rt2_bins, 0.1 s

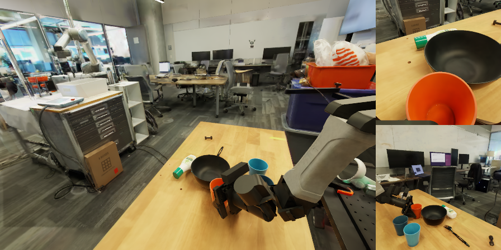R 519 45 27, 78 -47 -42, -52 -86 0, 74. Camera 445 433 519, 41 -81 -43, -90 -42 -6

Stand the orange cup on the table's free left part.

0 128 128 128 128 128 128 0
